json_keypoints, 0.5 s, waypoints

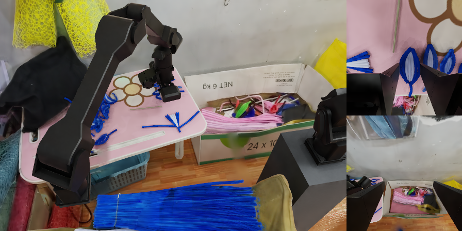R 353 -270 476, 77 1 -64, 2 -100 0, 86. L 409 32 27, 0 0 -100, 99 14 0, 31. Camera -276 112 712, 64 -10 -76, -17 -99 -1
{"right": {"points": [261.0, -271.2, 553.2, 352.2, -216.7, 476.2, 354.0, -322.7, 476.3]}, "left": {"points": [408.8, 31.7, 146.7, 434.4, 35.3, 26.7, 383.8, 28.3, 26.6]}}

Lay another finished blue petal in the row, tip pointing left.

{"right": {"points": [260.9, -271.2, 553.5, 352.2, -216.9, 476.6, 353.9, -322.8, 476.8]}, "left": {"points": [409.3, 31.3, 142.5, 440.3, 35.7, 22.7, 379.8, 26.6, 22.4]}}
